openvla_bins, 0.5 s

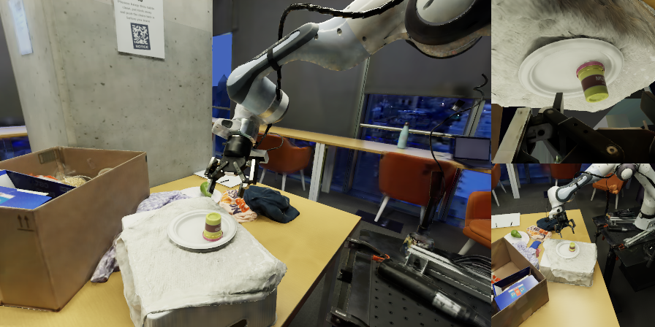R -57 85 641, -25 90 -37, 89 7 -44, 88. Camera 516, 4 -95 -30

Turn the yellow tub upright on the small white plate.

124 136 124 121 100 137 255
